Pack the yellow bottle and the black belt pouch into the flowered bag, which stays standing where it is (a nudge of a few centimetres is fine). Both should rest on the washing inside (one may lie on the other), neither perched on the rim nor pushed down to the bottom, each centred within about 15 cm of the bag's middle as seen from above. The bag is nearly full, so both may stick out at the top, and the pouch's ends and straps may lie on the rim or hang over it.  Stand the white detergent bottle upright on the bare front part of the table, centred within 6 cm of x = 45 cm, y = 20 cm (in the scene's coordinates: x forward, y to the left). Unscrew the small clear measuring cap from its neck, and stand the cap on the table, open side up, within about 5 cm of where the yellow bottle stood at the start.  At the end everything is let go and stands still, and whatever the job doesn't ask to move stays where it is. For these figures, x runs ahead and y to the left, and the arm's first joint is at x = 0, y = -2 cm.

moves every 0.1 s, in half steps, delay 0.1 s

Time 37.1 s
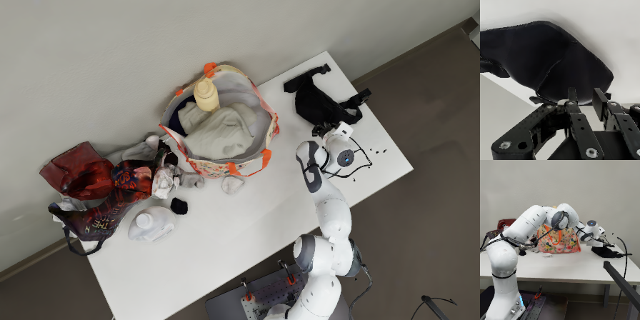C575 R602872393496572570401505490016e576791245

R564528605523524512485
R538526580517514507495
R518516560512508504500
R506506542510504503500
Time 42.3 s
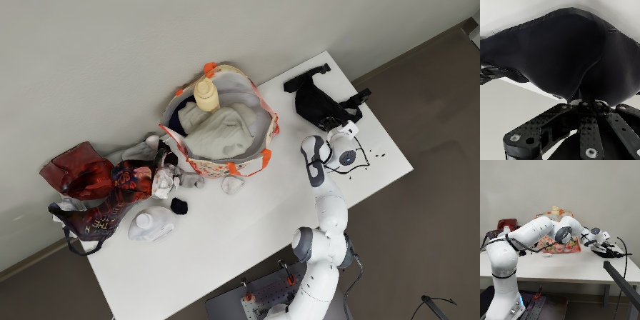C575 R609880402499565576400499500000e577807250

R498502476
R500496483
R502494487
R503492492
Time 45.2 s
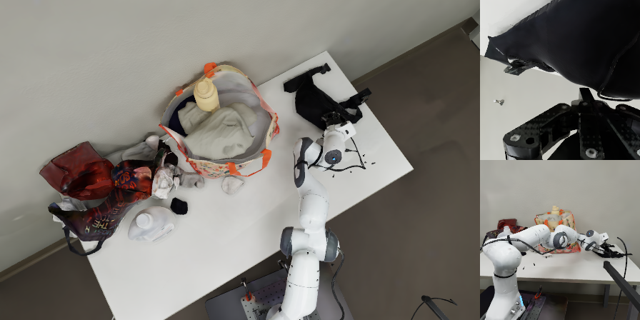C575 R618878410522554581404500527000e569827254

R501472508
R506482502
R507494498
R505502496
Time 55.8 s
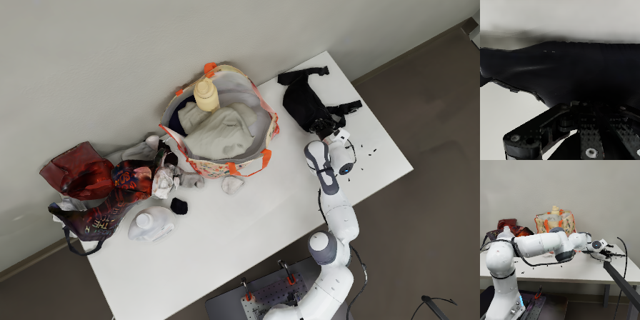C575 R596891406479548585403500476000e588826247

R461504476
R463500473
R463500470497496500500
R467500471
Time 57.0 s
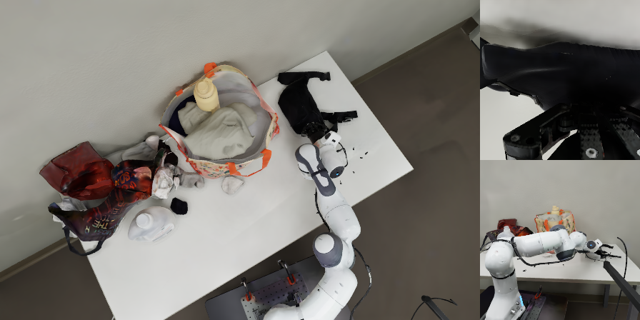C575 R587891402478548585403500475000e591822246

R486498482
R487498483
R487498483
R488498486
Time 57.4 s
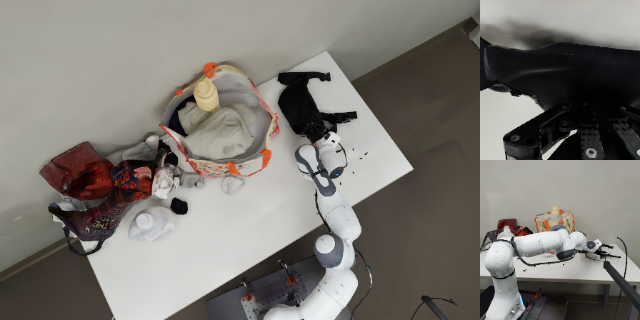C575 R587891401478548585403499475000e592821245

R488498489
R488498493
R491498498
R494498501
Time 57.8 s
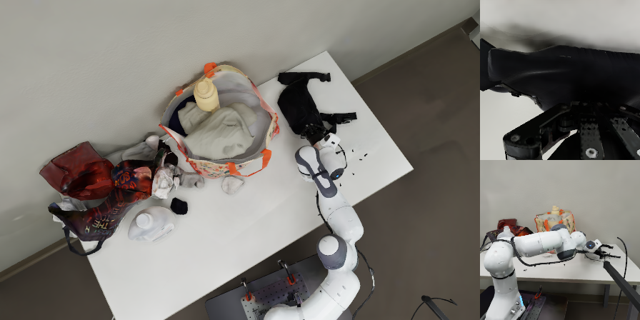C575 R585891400477548584403499474000e594820244

hold
hold
R502500504
R502498504
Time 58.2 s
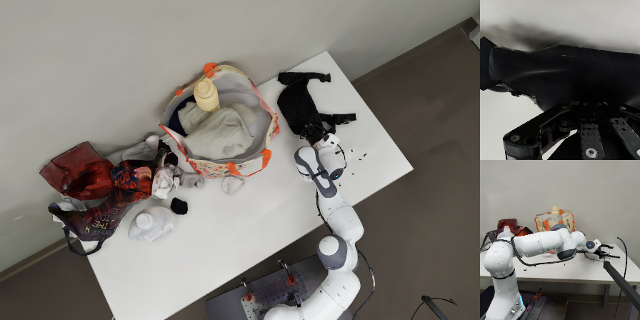C575 R585891400477548584403499474000e594820244

R502500504
R502500504
R502498504
R502498504
R502500504
R502500504
R502500504
R502500504
R502500504
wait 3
R502504501
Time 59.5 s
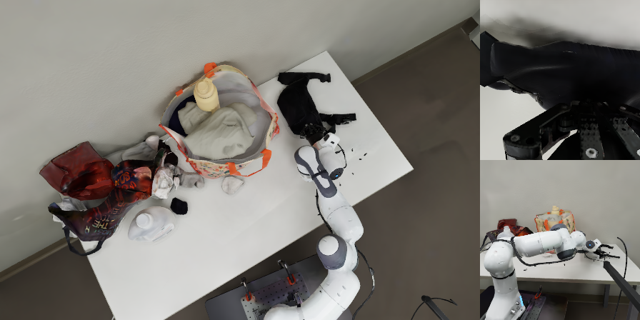C575 R585890400477548585403499474000e594820244

R503504500
R509500477496500499540
R517498453494502498540
R513494435488504496540
R502488420482506497540
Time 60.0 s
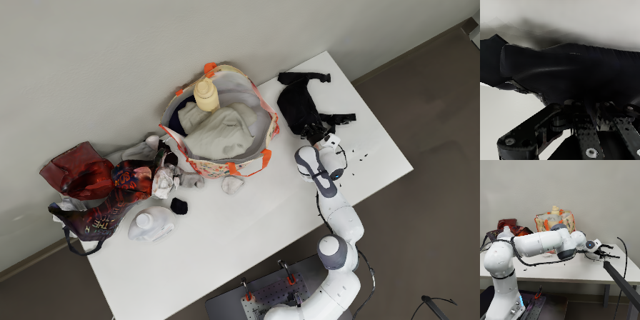C575 R587891398479549585403501476023e594818244

R476486428477506498540
R456488442474506498540
R451492479475508497540
R455496514475508497538
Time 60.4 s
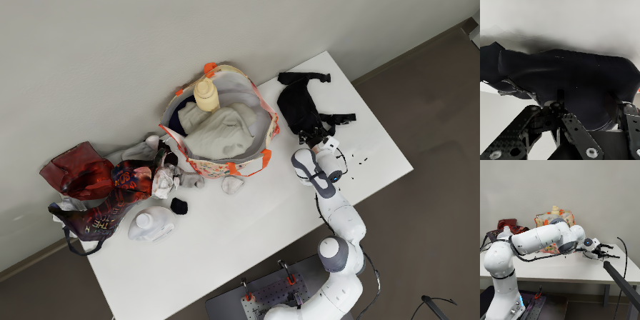C575 R583890393482556581402500478060e591809245

R463500543480508497529
R476498559483506500519
R488500556487506500510
R498508550490504503500
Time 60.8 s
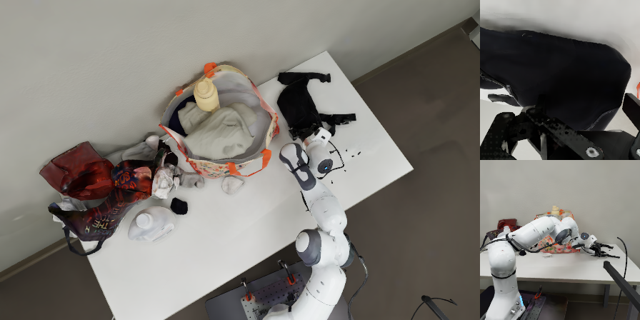C575 R577889400486563576402502480089e576806250

R503516542492504504500
R505524536494504505500
R506528529494504505500
R504530525495502506500
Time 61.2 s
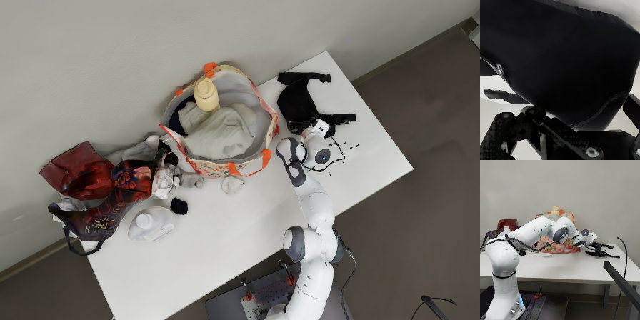C575 R576887406487565575402503481089e569810253

R503528522495502506500
R505528521495502506500
R507528518495502504500
R507528518495502504500
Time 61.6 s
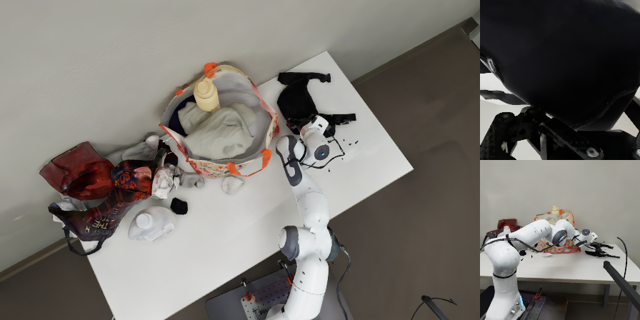C575 R575888410486565574402501481089e566816254

R508528513495502504500
R508526506495502504500
R512526501
R512526497495502504500
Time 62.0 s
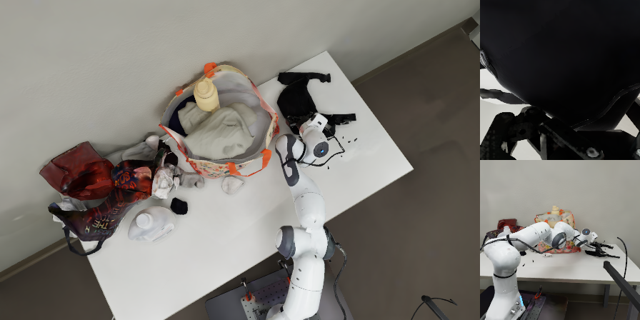C575 R574888412486565574402501481089e564821254

R515526493495502504500
R513528492495502504500
R513524492
R509516494
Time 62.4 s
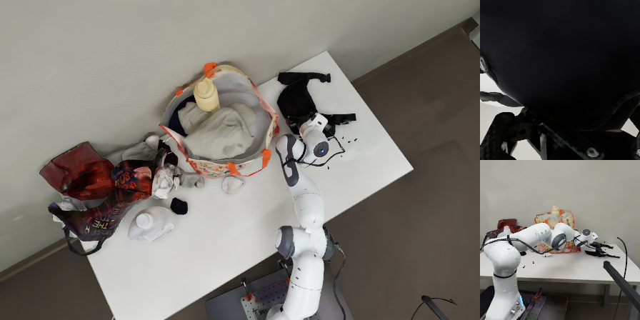C575 R575890412486566574402500481089e564823254

R507508498
hold
hold
hold
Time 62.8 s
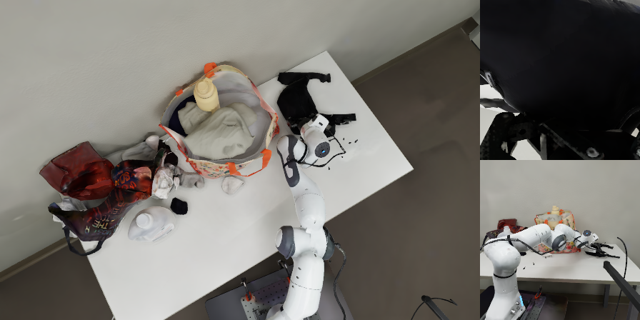C575 R576891411486567573402500482089e565824254

hold
hold
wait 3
R498500499500500500460
R498500499500500500460
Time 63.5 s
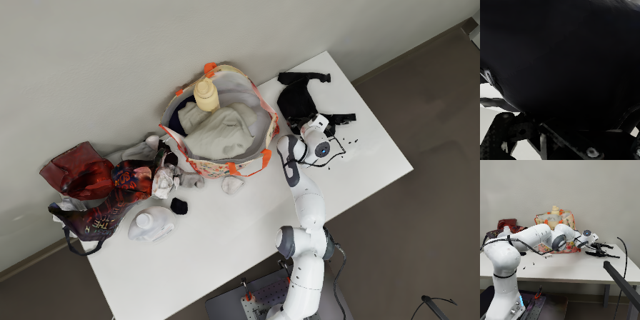C575 R576891411486567573402499482085e565824254

R500500497498500499460
R500500497498500499460
R500500497498500499460
R501500498500500500460
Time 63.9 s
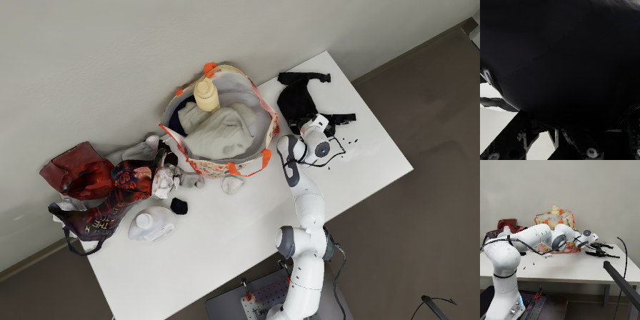C575 R576891411486567573402500482045e565824254

R501500498500500500460
R501500498500500500462
R501500498500500500463
R501500498500500500464
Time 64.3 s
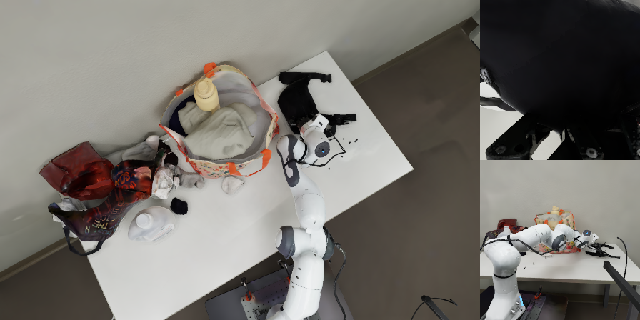C575 R576891411486567573402500481037e565824254

R501500498500500500464
hold
hold
hold
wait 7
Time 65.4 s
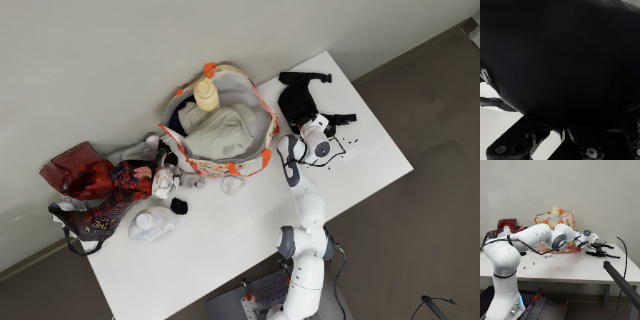C575 R576891411486567573402500481036e565823254

R507500480
R514500461
R523500435
R531502411497496500490
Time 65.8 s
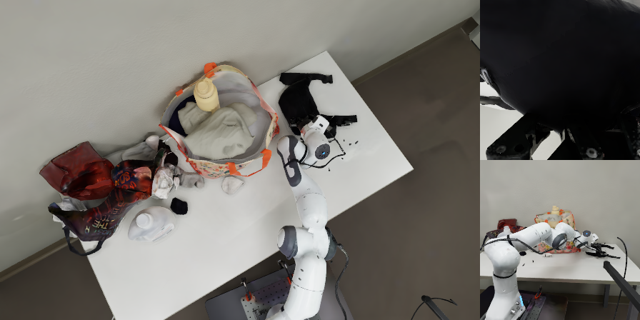C575 R578891409487565575402500482036e569817253

R535504392496494499490
R538506379493492500490
R540504373494490498490
R540502373494490498490
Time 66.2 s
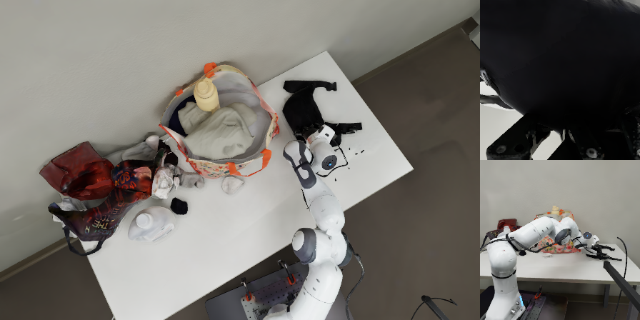C575 R583891396484565574402500479036e580804248

R541502371496492499490
R543502375496492499490
R543502378496492499490
R547502383497494498490
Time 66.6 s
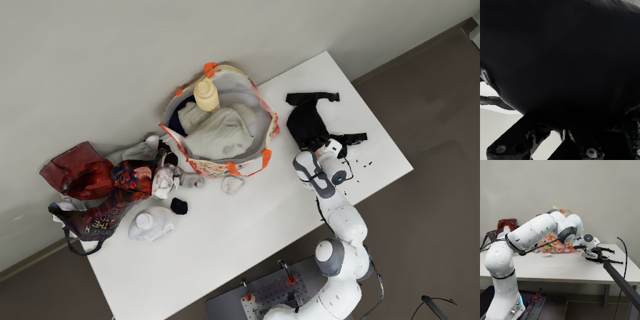C575 R588891378480566572403499474036e595794238

R543500402498496499490
R539500420
R528500451
R523500479
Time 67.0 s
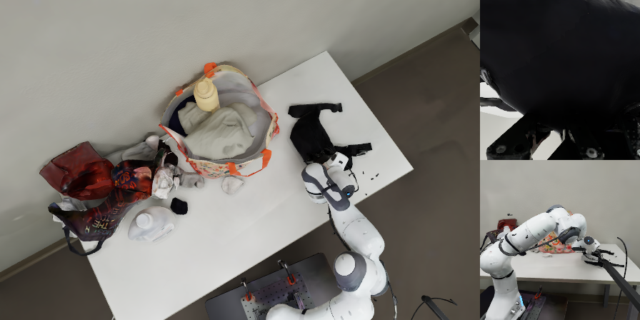C575 R592891364478567571404499471036e604790229

R518500499
R517500507
R519500511
R519498511
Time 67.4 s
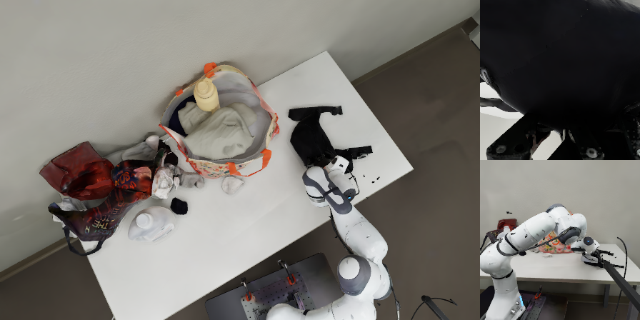C575 R592891362478567571404499471036e606789227

R520498513
R520498513
R519498511
R516498512
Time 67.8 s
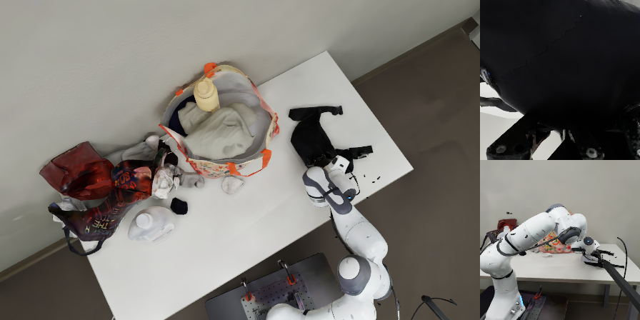C575 R593891363479567571404500472036e606789227

R510500510
R501500508
R497500508
R492500507
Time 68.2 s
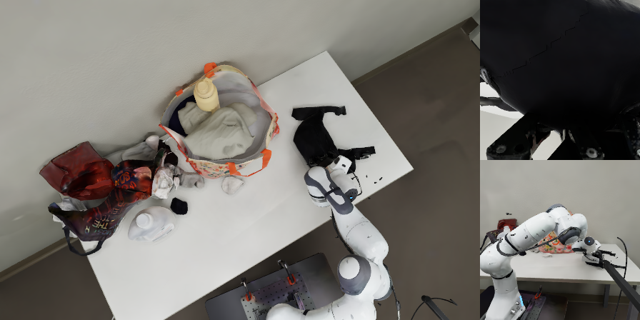C575 R595891363480567571404500473036e606789227

R492500507
R494500505
R495500504
hold
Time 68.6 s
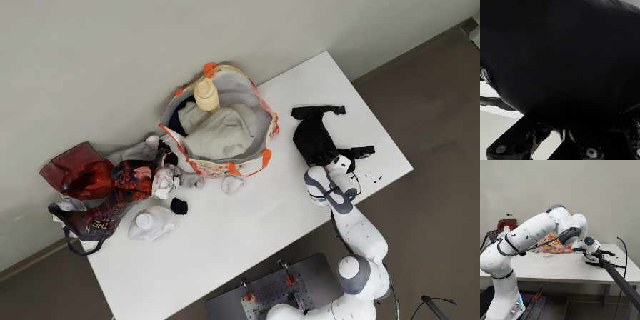C575 R595891364480567572404500473036e606790227

hold
hold
hold
R501500498500498500530
R501500498500498500530
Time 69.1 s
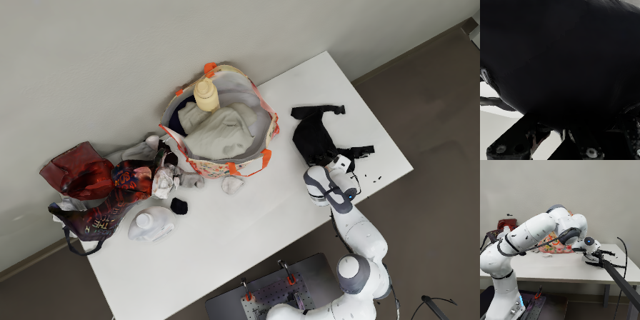C575 R594891364480567572404500473036e606790227

R501500498500498500530
R500502497499498502522
R498502496499498502512
R499502494
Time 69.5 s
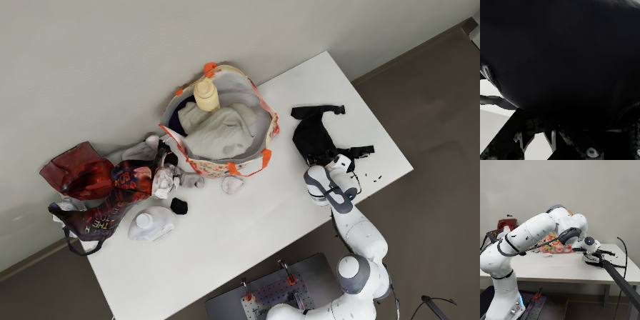C575 R594891364479566572404500472066e606790227

R501502496
R501502496
R501502496
hold
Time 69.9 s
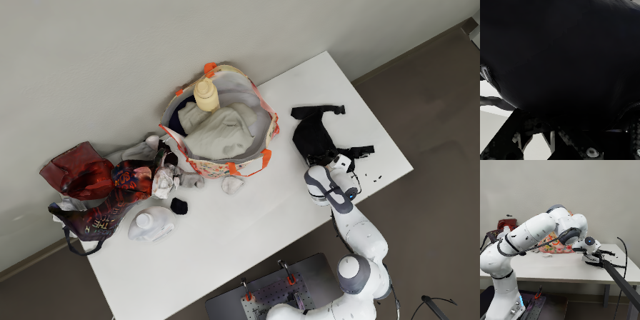C575 R595891364479567572404499472066e605789228

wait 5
R497500500485500494500
R498498503468500489500
R500492510455502484500
R500480513460506487500
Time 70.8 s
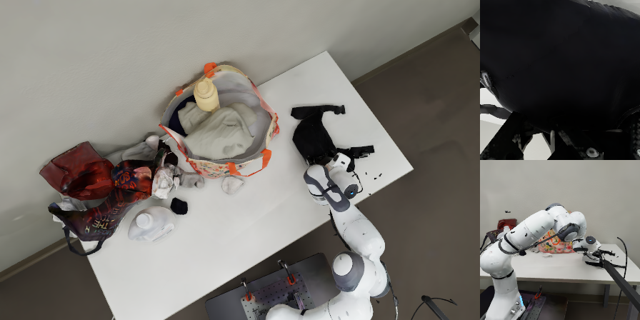C575 R594893364479575562405499469066e597785231

R499478514455508484500
R501484516450508483500
R505490516443506480500
R505492524439506478500
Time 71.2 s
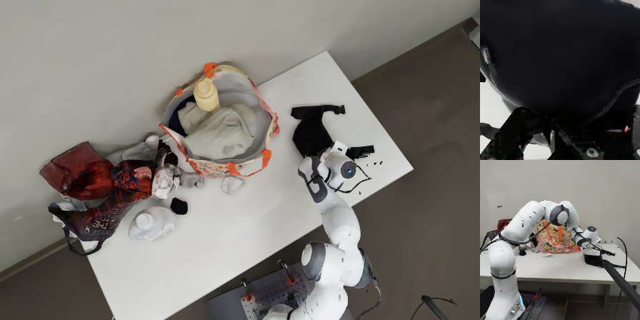C575 R593892363486591539405498470066e577779239

R504498528439504478500
R504506535450504480500
R503516540459504482500
R502522541477502488500
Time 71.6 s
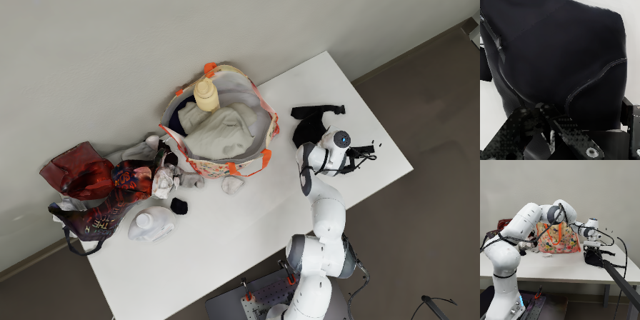C575 R594890362495599510404497471066e569785245

R500520540489502492500
R499514534498502493500
R497506528
R492498524
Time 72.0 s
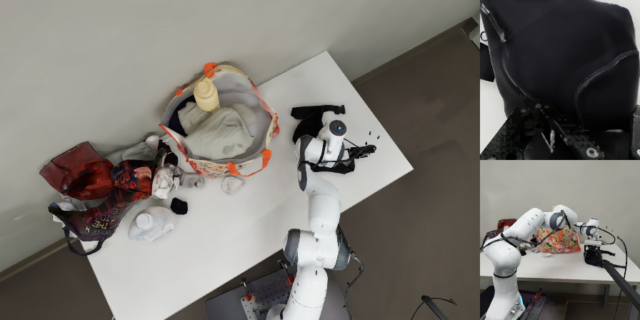C575 R595893364498600504404499472066e568794249

R490496520
R490496517
R493498512
R498502506
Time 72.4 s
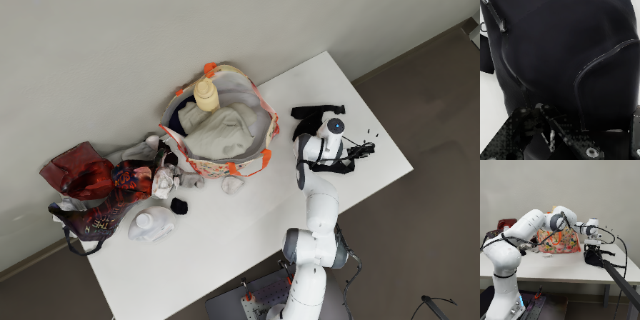C575 R594892367499600505404500472066e567796250

hold
R504502498
hold
hold
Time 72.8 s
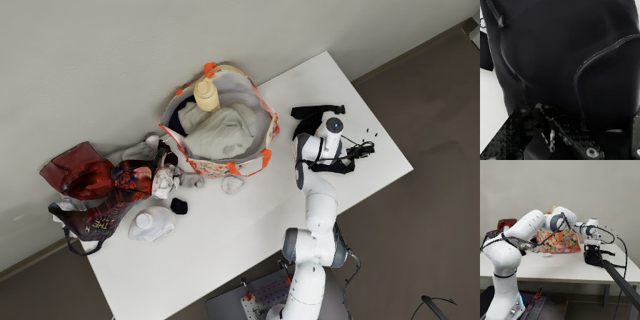C575 R594893367499600505404501472066e567797250

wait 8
R497498498
R497498498
R497498498
R497498498
hold
hold
hold
hold
hold
hold
hold
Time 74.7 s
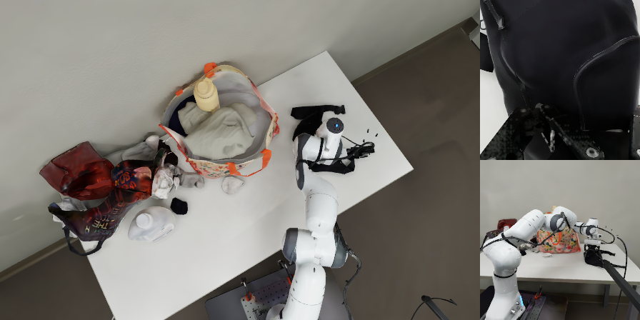C575 R594892367499600505404500472066e567797250

hold
hold
hold
R500500503502498501460
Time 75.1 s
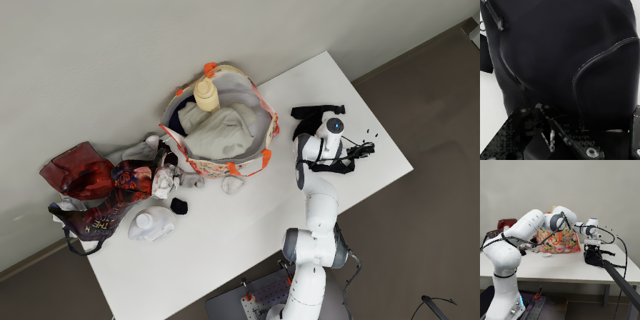C575 R594892366499600505404500473066e567796250

R500500503502498501460
R500500503502498501460
R502500501500500500460
R500500500500500500460
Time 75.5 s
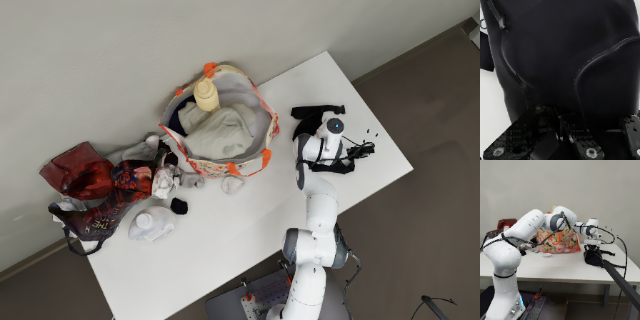C575 R594892367499600505404500472039e567796250

R498502499499500502462
R498502499499500502463
R498502499499500502463
hold
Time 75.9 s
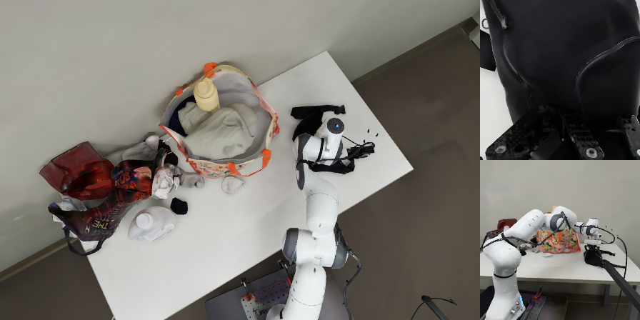C575 R594892367499600505404500472037e567796250

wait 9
R498472499
R500442497
R501398496
R505358496502498497490
R509328494506496492490
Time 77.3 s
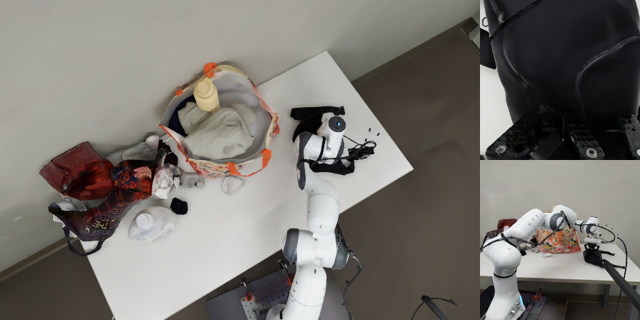C575 R593885365497600503404498472037e567792248

R513312490508494489490
R517306483509488484490
R521308475508486479490
R523310469509484474490
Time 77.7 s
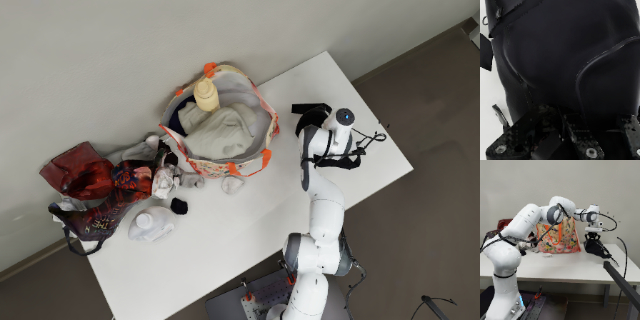C575 R594858366499600508406501467037e566782243

R522312467509482472490
R522312464510482470490
R523312465510482470490
R523312465511482471490
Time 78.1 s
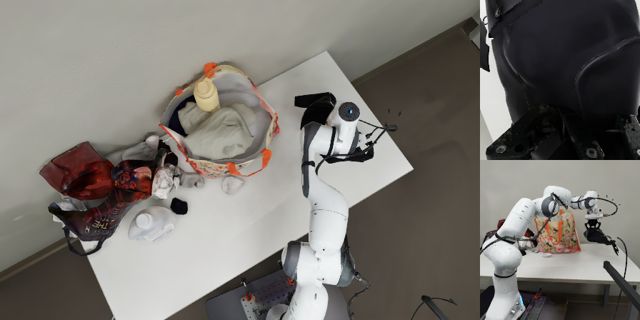C575 R596830362508599513410513459037e564771236

R525312466510482473490
R519312467510480473490
R514308471513478472490
R490312470516470472490
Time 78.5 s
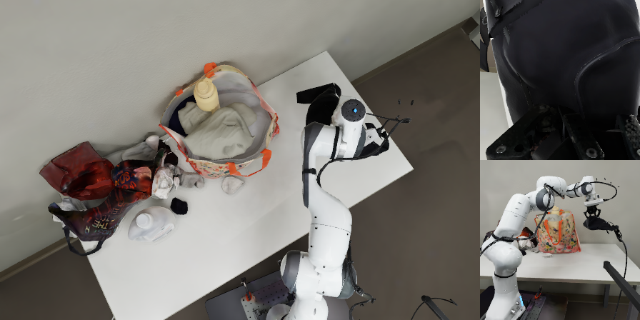C575 R597804357515597518416522450037e562762229

R469316467516464472490
R434336458516454475490
R407354451517448477490
R378388442516442482490
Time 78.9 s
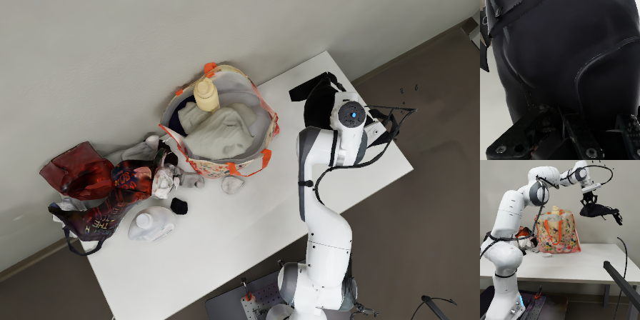C575 R587780352518594529431533435036e558755220

R364414439516438485490
R354436439517434487490
R352450438517434487490
R349456438517434490490
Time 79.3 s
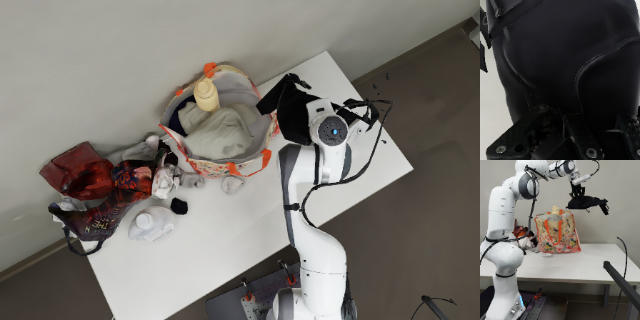C575 R564769344510592537458538418036e554747206

R346458439519434494490
R344458442520434497490
R344456445518434499490
R343460461518436499490
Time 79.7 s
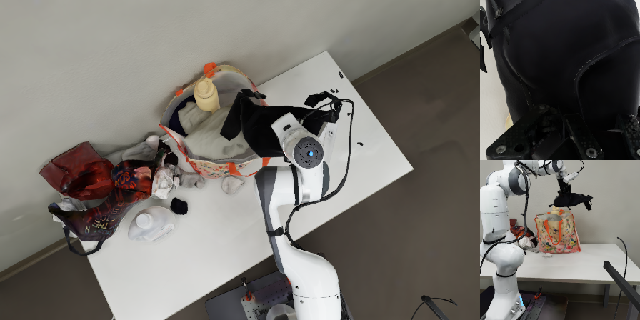C575 R538764335497591542490541410036e552743194

R339464478518438499490
R343482518516448499490
R348498554511458498490
R370520603507474500490
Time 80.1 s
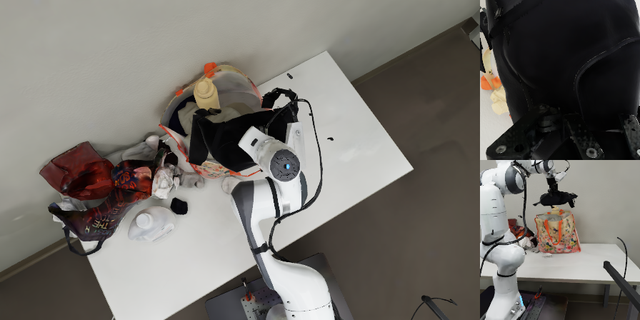C575 R513763330486590541517543412036e549743194

R387532643504486501490
R412548656500494500490
R430560652495500496490
R455568621492502494490
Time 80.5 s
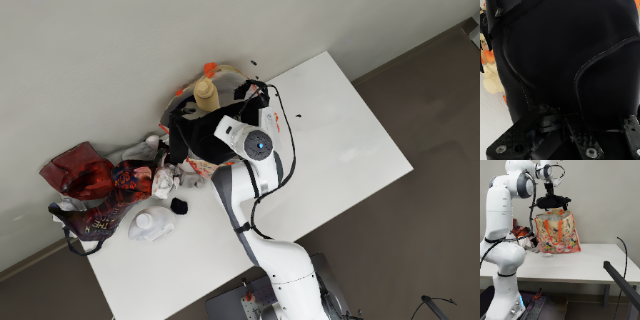C575 R497774344482592535524539411036e544750210

R470568595490504493490
R484556565492506494490
R492544548493506492490
R497528535498508493490
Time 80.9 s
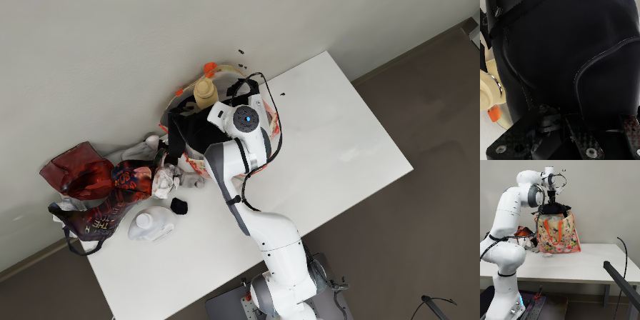C575 R494789352484596525527528408036e539760225

R499518529499508494490
R500500527504508495490e490530530
R499496524505508496490
R499496524505508496490
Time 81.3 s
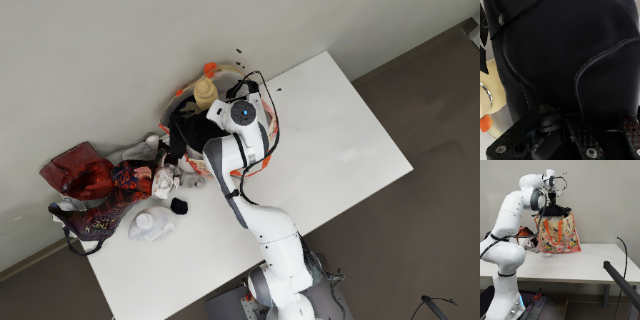C575 R493792353486597522527525407036e538764229

R499496524507508498490
R499496524507508498490
R501496523507508498490
R501496523507506498490
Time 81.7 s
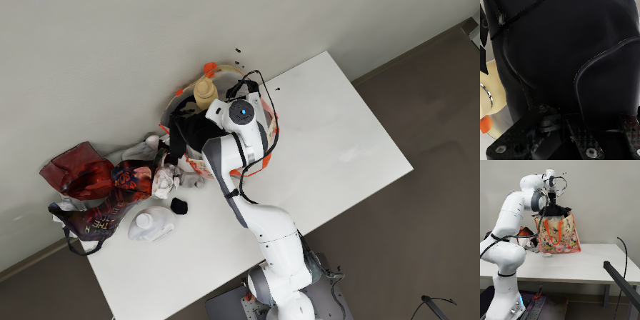C575 R493791354487597522526525407036e538765231

R501498518506504499490
R502498514
R500500510
R500500507
